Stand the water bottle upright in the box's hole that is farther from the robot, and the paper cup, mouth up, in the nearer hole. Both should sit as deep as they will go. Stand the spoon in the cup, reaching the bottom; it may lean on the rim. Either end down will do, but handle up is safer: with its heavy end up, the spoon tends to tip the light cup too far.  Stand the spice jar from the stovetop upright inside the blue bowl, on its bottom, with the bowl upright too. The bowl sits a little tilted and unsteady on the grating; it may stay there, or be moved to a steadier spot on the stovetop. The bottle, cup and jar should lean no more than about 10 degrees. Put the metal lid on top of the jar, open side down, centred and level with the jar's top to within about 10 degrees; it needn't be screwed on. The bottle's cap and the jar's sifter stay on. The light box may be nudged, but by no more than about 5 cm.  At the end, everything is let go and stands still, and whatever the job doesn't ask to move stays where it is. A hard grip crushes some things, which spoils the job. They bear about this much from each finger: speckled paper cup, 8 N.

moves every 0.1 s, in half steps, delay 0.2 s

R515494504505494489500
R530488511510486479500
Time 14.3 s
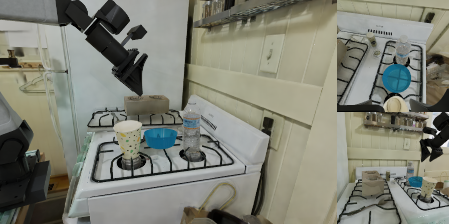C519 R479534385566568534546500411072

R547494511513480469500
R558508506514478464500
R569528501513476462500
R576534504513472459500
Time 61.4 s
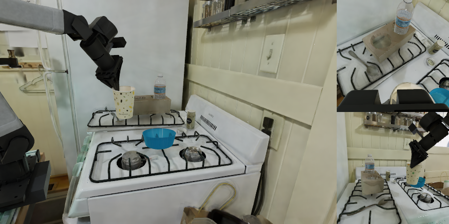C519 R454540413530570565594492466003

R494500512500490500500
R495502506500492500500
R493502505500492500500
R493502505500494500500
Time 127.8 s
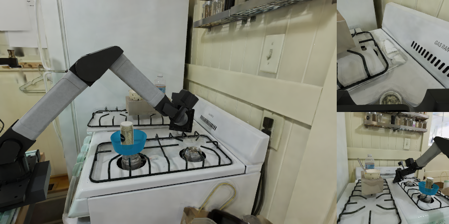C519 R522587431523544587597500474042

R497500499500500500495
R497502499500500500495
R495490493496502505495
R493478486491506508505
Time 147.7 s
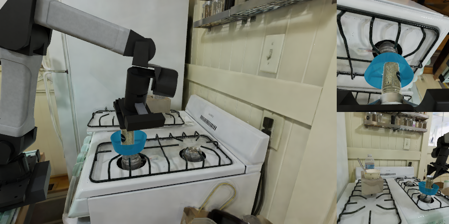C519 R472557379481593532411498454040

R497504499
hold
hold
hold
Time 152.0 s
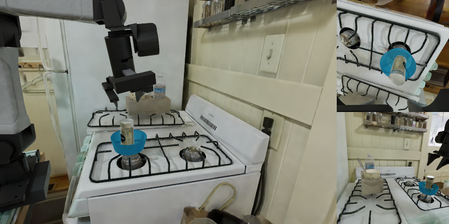C519 R472542378509596525413520454063

hold
hold
hold
hold
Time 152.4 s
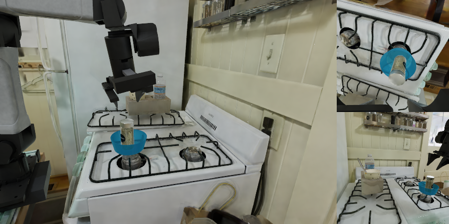C519 R472542378509596525413520454063

done
